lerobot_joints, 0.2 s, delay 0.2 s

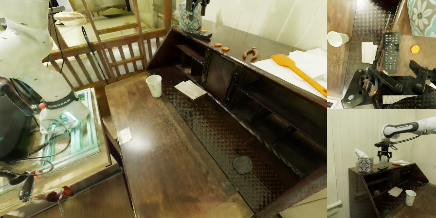R joints -20 39 35 -62 -21 98 85, 738 15 343, 2 0 -100, 96 28 2, 88. Camera 238 -633 526, 25 65 -72, 89 -45 -8
{"j1.pos": -20.0, "j2.pos": 38.6, "j3.pos": 34.5, "j4.pos": -62.3, "j5.pos": -21.1, "j6.pos": 97.9, "j7.pos": 84.8, "grip.pos": 100}

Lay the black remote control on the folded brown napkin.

{"j1.pos": -15.4, "j2.pos": 44.2, "j3.pos": 32.8, "j4.pos": -50.4, "j5.pos": -22.7, "j6.pos": 90.8, "j7.pos": 84.4, "grip.pos": 100}
